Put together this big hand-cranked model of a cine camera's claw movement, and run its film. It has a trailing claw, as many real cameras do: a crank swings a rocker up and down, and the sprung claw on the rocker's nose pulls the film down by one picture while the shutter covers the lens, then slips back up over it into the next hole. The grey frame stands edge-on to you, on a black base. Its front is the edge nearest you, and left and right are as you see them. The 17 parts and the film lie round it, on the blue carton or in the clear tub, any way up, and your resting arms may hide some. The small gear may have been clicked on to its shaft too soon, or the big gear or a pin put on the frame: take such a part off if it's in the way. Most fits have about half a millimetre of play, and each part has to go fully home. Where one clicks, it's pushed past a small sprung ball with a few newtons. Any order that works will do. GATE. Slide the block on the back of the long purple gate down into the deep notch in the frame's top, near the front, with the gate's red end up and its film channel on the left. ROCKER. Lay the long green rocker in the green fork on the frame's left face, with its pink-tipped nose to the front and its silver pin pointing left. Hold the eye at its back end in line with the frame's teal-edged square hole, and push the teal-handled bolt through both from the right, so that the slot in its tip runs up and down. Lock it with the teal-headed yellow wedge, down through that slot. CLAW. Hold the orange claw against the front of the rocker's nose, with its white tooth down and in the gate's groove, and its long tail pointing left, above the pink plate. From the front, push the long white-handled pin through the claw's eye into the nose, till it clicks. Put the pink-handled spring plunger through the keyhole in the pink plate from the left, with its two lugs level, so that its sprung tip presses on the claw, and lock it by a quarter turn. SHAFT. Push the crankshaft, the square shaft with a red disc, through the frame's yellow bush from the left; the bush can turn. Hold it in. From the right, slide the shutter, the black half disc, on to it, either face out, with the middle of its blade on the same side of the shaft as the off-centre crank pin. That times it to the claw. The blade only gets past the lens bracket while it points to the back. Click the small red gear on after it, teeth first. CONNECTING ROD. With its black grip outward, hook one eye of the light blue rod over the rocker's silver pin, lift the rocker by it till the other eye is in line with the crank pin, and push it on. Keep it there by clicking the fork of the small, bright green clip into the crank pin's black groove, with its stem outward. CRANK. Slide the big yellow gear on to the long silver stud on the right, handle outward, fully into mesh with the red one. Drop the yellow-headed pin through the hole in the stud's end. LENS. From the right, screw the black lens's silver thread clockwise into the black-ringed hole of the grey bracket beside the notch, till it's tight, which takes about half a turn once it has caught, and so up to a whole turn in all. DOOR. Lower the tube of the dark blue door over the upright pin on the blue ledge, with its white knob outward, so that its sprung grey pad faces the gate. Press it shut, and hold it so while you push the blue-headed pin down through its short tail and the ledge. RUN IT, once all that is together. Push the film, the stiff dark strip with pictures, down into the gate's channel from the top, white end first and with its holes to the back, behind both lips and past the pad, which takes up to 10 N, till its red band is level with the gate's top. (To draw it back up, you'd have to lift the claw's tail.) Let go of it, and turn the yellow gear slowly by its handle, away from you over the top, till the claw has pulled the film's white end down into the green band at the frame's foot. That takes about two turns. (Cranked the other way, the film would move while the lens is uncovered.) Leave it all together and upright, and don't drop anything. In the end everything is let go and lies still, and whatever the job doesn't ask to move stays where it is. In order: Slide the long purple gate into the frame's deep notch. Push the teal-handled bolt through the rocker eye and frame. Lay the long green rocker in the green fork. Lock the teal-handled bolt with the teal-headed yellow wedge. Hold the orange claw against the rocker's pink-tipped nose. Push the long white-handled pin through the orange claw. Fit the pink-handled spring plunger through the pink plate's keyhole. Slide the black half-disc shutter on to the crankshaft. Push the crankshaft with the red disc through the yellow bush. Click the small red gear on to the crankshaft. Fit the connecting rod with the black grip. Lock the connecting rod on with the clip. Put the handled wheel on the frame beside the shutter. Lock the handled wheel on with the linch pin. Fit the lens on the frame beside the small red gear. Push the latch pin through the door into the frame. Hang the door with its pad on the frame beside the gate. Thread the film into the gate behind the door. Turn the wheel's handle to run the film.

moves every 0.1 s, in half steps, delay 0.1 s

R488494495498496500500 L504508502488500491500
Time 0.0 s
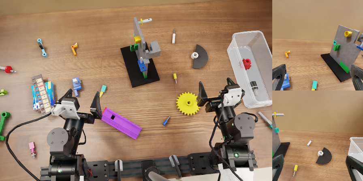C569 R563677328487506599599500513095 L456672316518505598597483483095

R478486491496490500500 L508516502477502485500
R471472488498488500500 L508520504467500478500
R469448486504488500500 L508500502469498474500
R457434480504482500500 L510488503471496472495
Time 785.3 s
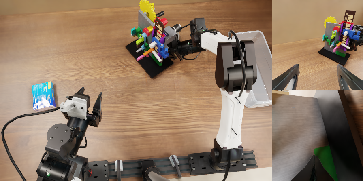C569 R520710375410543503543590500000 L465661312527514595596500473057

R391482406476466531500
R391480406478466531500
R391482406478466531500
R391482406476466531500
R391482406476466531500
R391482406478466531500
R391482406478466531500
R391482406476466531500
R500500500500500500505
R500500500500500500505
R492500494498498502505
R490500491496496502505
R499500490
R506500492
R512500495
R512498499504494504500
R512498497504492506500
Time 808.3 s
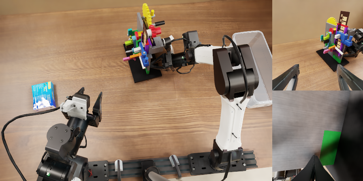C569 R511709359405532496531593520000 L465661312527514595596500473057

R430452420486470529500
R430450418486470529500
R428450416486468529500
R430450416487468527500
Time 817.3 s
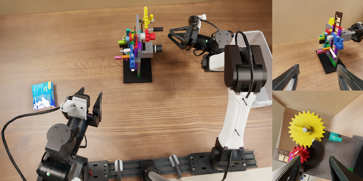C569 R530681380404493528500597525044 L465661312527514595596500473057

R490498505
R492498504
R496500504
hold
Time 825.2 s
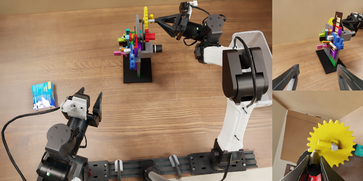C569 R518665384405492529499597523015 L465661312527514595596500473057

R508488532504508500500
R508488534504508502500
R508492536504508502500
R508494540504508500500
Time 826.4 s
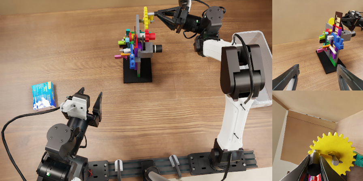C569 R517663389404492527499597525015 L465661312527514595596500473057

R504524544496508502500
R503528548494512502500
R505534550492516502500
R505540552492518504500
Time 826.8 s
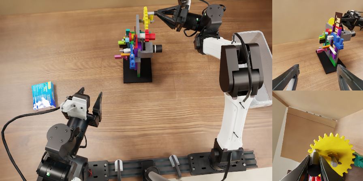C569 R517664390403493524499597526015 L465661312527514595596500473057

R507546552490518503500
R507548552490518503500
R507554552486520503500
R507562552484520503500
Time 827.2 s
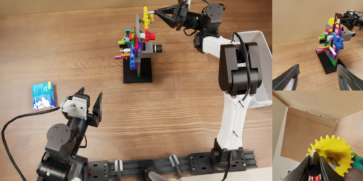C569 R517664391403492523499596527015 L465661312527514595596500473057

R507566550484520503500
R507572550482520501500
R508576544480518501500
R508578540482516501500
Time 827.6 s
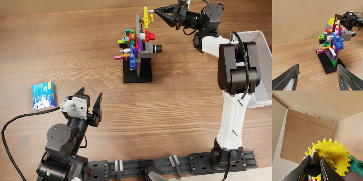C569 R517665394404492526499597526015 L465661312527514595596500473057

R506582536482512499500
R504582532482510499500
R505578526484508499500
R503582524482508499500
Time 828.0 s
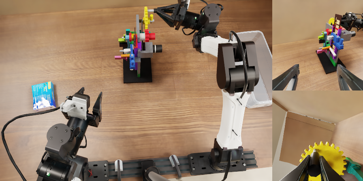C569 R517667395404492527499597525015 L465661312527514595596500473057

R503586522482506499500
R503584522482506499500
R503584522480506499500
R503582520480506499500
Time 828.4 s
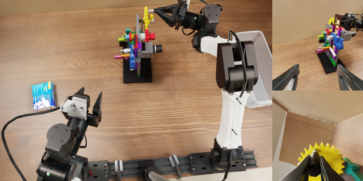C569 R517667396404492527499597526015 L465661312527514595596500473057

R503580518480506499500
R503580518480506499500
R503580518480506499500
R503576516480506499500
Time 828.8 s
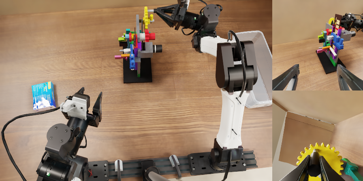C569 R517669397404492528499597525015 L465661312527514595596500473057

R503566512482506499500
R502560508484504497500
R502548506488502497500
R504528504494504500500
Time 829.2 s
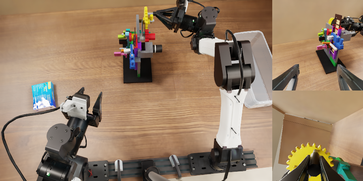C569 R517676397404495528499598517015 L465661312527514595596500473057

R506508506500506500500
R506506506500506500500
R506506508500508500500
R506506506500508500500
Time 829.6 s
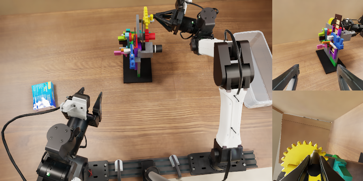C569 R517677397404495528499598517015 L465661312527514595596500473057

R504506500508506500500
R502508494516504501500
R501514490512502501500
R501518486
R501516488
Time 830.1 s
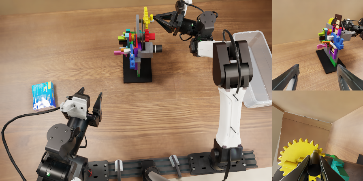C569 R517678396404493528499597523015 L465661312527514595596500473057

R499516484
R499516482
R499514484
R499512484500500498500
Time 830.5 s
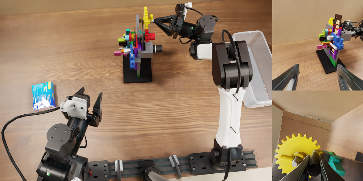C569 R517680394404492528499597524015 L465661312527514595596500473057

R497512480498498498500
R497512478
R495512474500496498500
R494510470
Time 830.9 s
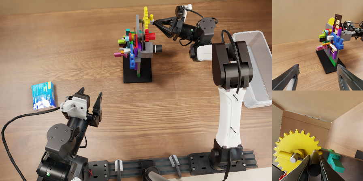C569 R517681392404492528499597524015 L465661312527514595596500473057

R494510468500494498500
R496508466498494498500
R496504462498494498500
R498502460498494498500
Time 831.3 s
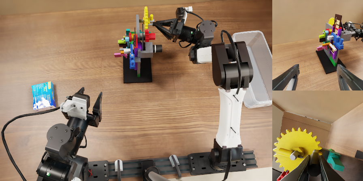C569 R517681391405491531499597524015 L465661312527514595596500473057

R500498458500492496500
R500494454500492496500
R501490450502488496500
R500486454504488496500
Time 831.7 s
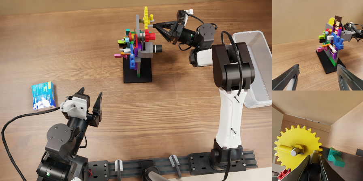C569 R518682389407491535499597523015 L465661312527514595596500473057

R498484454504486496500
R497478452504484496500
R497474452506484496500
R497468452508482496500
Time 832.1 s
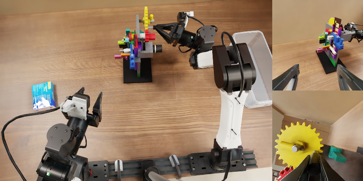C569 R518681387407491535499598522015 L465661312527514595596500473057

R495464452510482497500
R495456452512482497500
R495450452512482497500
R494450456514482497500
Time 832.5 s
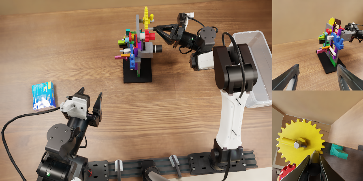C569 R518681386407492535499598521015 L465661312527514595596500473057

R494444458516482497500
R494438460518482497500
R494436460518482497500
R496432460518484497500
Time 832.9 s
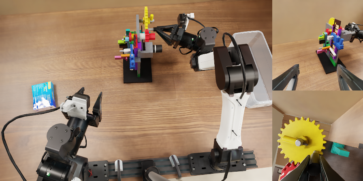C569 R518681385407492535499598521015 L465661312527514595596500473057

R496426462520484497500
R498422464520486497500
R500420468522488497500
R500422470522490499500
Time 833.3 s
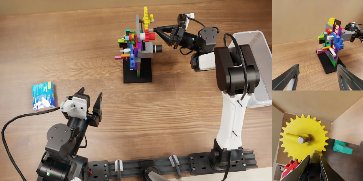C569 R518679383406493533499598520015 L465661312527514595596500473057

R499424474522490499500
R499426476522490499500
R499426476522490499500
R499426476522490499500
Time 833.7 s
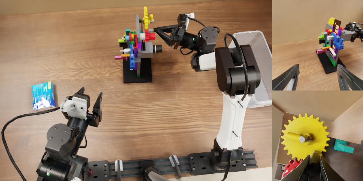C569 R518679383406493533500598520015 L465661312527514595596500473057

R499426476522490499500
R499432478520492499500
R497442486518496499500
R497450490516498501500
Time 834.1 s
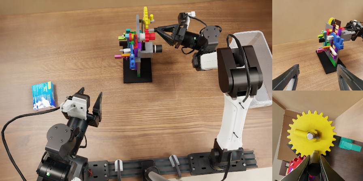C569 R518675381405492530499597524015 L465661312527514595596500473057

R496460496512498501500
R498478500508500500500
R496498500
R496502498
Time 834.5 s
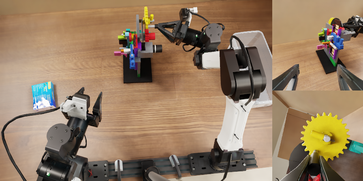C569 R518670380405490530499596529015 L465661312527514595596500473057

hold
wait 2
R498498504494498500500
R502496508486500499500
R501488512488502499500
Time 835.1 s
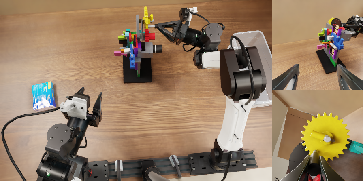C569 R518670380405491529499596527015 L465661312527514595596500473057

R503482514494504502500
R503480514
R503478518
R503478522496506502500
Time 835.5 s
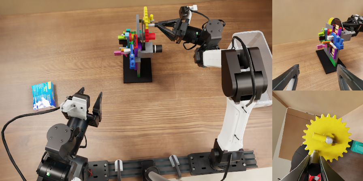C569 R518668381404492528500597526015 L465661312527514595596500473057

R503480520496506502500
R503480524498508502500
R505480528498508502500
R505482526498508502500
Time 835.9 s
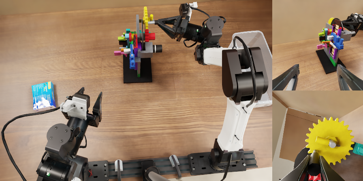C569 R518666383404492528500597525015 L465661312527514595596500473057

R507484528498510502500
R506486532500510502500
R508486532500512504500
R510490537500512504500
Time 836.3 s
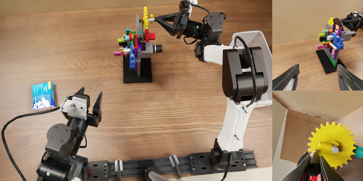C569 R518665384404493528500597524015 L465661312527514595596500473057

R510490543500512504500
R510492543500512504500
R510496543498510502500
R508500544496510502500
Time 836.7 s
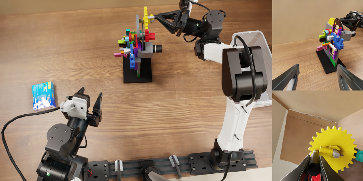C569 R518664386404493528500597524015 L465661312527514595596500473057

R506502546498510502500
R503506550500512504500
R503510556500514504500
R503514558498516504500
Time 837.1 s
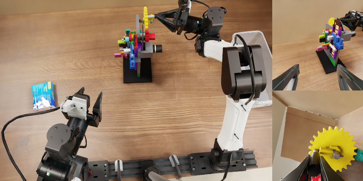C569 R517664387403494523500597525015 L465661312527514595596500473057

R503518558496518504500
R505522560494520506500
R505528560492522506500
R507534564490526505500
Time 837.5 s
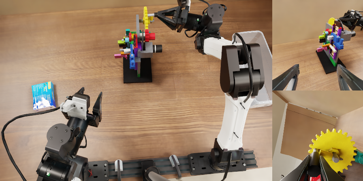C569 R517664388402494519499596527015 L465661312527514595596500473057

R506540568488528507500
R508548571486530507500
R508548569484530507500
R509556565480530507500
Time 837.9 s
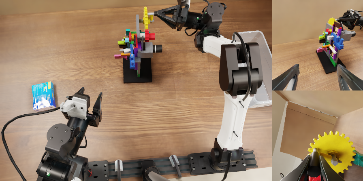C569 R517664389402494518499596529015 L465661312527514595596500473057

R509564565478530507500
R509568565478530507500
R509576565476530507500
R509582563474530507500
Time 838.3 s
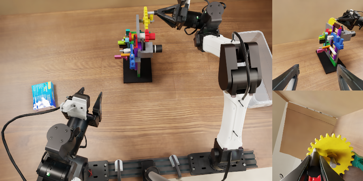C569 R517664391402493519499595530015 L465661312527514595596500473057

R509586561472530505500
R509590555472526505500
R507592548472522505500
R508592546472522505500
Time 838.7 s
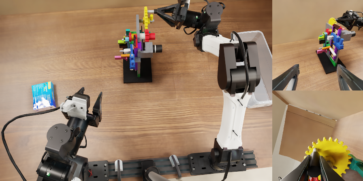C569 R517665393403493521499595530015 L465661312527514595596500473057

R506596544470522502500
R504600540470518502500
R504598538472518503500
R504596536472518503500
